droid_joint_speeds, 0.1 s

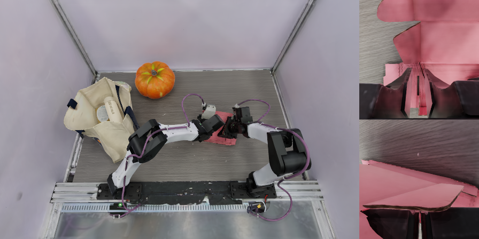R joints 9 88 36 -7 -20 32, 286 -187 17, 43 40 -81, -18 -84 -51, 0. L joints -60 127 89 -19 -34 -39, 317 -102 28, 71 -12 -69, -19 -98 -2, 19. Camera -168 12 962, 50 1 -87, -1 -100 -2

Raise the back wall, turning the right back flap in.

[-0.01, -0.01, -0.01, 0.00, -0.01, -0.01, 1.00, 0.01, 0.04, 0.01, -0.04, 0.02, -0.02, 0.84]
